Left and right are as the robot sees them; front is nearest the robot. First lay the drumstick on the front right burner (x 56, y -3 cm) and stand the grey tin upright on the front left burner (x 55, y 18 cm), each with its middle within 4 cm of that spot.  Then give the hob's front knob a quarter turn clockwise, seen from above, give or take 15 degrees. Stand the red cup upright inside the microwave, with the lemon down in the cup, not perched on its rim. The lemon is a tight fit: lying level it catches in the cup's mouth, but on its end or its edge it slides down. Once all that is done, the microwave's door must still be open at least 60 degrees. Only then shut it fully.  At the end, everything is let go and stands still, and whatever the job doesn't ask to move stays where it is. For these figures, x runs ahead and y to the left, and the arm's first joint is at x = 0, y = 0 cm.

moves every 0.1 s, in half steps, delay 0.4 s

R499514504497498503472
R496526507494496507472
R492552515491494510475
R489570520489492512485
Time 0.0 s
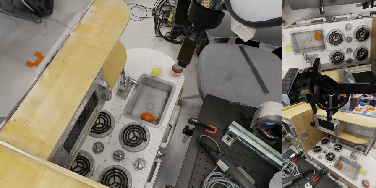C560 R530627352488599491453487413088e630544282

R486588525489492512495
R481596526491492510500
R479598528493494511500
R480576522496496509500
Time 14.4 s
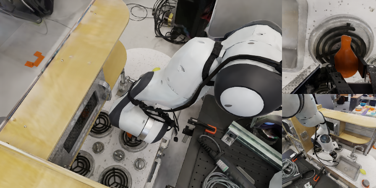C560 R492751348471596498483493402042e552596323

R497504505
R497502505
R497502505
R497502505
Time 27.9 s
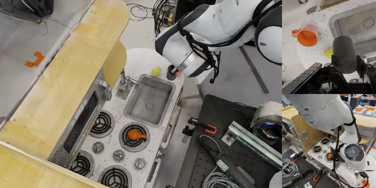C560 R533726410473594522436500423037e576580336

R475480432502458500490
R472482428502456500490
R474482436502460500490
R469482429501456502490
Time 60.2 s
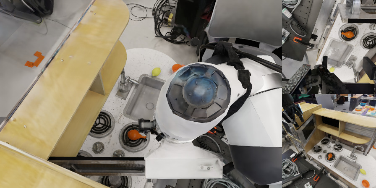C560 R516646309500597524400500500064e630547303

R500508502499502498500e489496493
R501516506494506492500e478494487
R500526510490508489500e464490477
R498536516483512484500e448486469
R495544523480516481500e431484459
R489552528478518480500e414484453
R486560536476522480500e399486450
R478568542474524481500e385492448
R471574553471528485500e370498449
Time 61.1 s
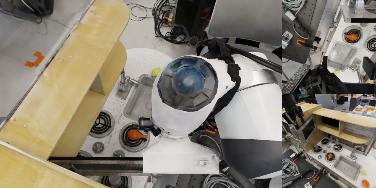C560 R517648310505598519400504503064e627546302

R462580565470530489500e358508450
R455586578473532494500e348518456
R450596591474534498500e340530465
R447604603477536503500e333544475
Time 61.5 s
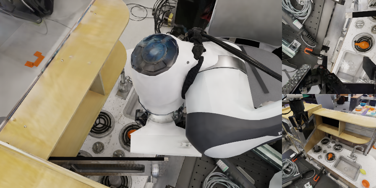C560 R518656315516599504402516512064e616545296

R446608619482536508500e329558483
R447612640487536511500e331572493
R453618657492536515500e334586506
R462622672498534516500e340600518
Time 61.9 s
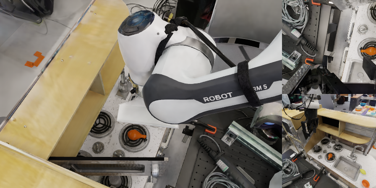C560 R514666324519597484405522524064e599546292

R471626684504532517500e348612528
R483628695510530519500e357624539
R494630700514528520500e370632546
R507630705518526519500e385640553
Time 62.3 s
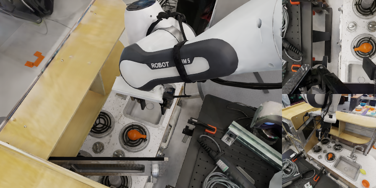C560 R509680341509595471410520538064e578554291

R522628704523522518500e400644559
R535626701527518517500e416646562
R547620694529514515500e432646562
R556616684530512511500e447642561
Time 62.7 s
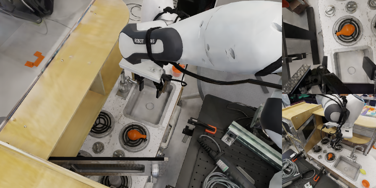C560 R507695366493596471415509551064e560569296

R563608671531510509500e459638560
R566600657529508507500e470630557
R566592641528506504500e481620553
R565582624526506502500e489608547
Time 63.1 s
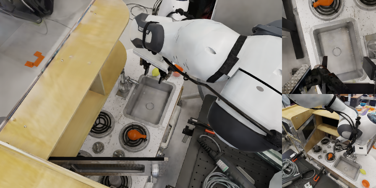C560 R512711392480596481419495559064e549587305

R561572609524506502500e494594542
R555560591520506501500e498580534
R548548575518504500500e502564527
R538534558515504499500e501546521
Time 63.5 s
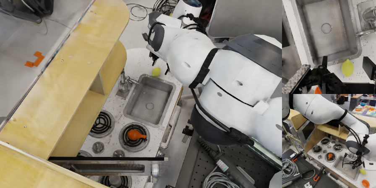C560 R520724412474596493421483559064e545603312

R527522543511506498500e503530513
R519512531509506498500
R516506526508506500500
R517506524506508499500
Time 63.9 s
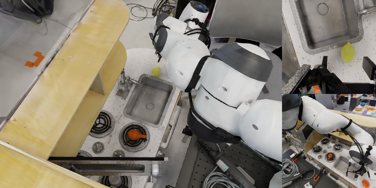C560 R527732422473596500421478558064e544613316

R519506523506508499500
R520508519504506499500
R514506511502506499500
R507504506
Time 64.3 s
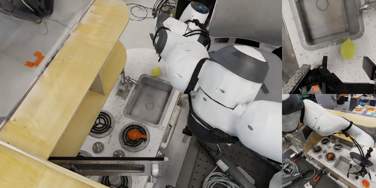C560 R527733424473596501421477557064e544616317

hold
R496500499
R494500499
R497500497
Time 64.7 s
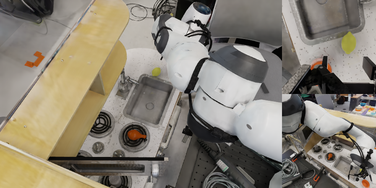C560 R530734427473596504422476558064e544617318

hold
hold
hold
hold
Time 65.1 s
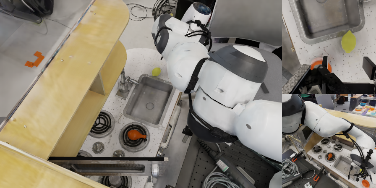C560 R530734427474596505423476558064e544617318

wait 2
R486514505
R471532512
R457556519
R453574524
R466566523
R475568521
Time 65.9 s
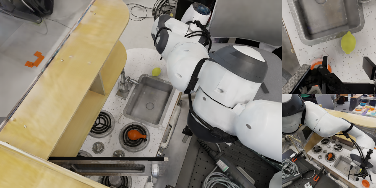C560 R529735427473596505423476559064e544618318

R481562520
R481558518e521538534
R486542515e519522531
R489536512
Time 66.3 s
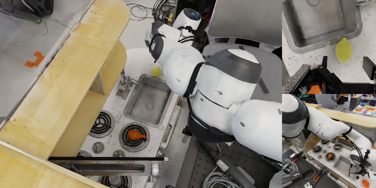C560 R522743428474596504423476559064e545624321

R494528509
R496526507
R499528504
R500530502e515510522
